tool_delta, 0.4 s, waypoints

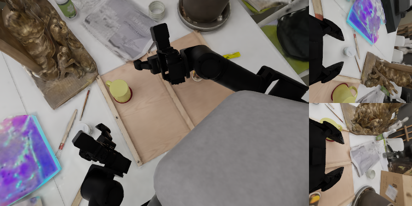R -27 741 390, -35 76 55, 91 12 40, 92. L -266 819 77, -59 70 39, 55 0 84, 84. Camera 898, 0 97 26, 100 0 0

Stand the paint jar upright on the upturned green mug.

R550598437506507484501 L500500500500500500501
